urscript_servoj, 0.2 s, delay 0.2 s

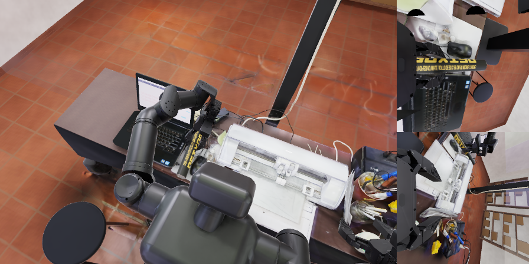R joints 26 -22 -76 -153 0 74 96, 265 -453 274, 74 31 -59, 39 -92 1, 108. L joints 83 158 45 -55 23 -57 -84, 397 230 61, -40 21 -89, -9 96 26, 49. Camera -123 -32 1135, 48 21 -85, 41 -91 0
servoj([0.4549, -0.3764, -1.3280, -2.6698, 0.0078, 1.2834, 1.6796]) # right
rq_move(0) # right
servoj([1.4404, 2.7508, 0.7906, -0.9530, 0.4004, -0.9888, -1.4704]) # left
rq_move(139) # left

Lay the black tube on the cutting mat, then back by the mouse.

servoj([1.2492, 2.7068, 0.7703, -1.2801, 0.5072, -0.7287, -1.4807]) # left
rq_move(180) # left
